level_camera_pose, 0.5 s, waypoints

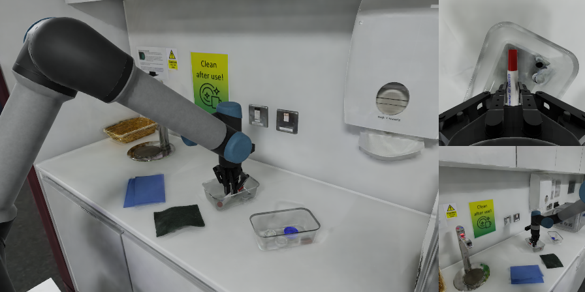R 21 545 835, 0 100 -1, 80 0 -60, 17. Camera 573, -1 41 91, 100 3 0
R505636459500600499580500440017

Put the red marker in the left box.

R505636459500600500580500440031
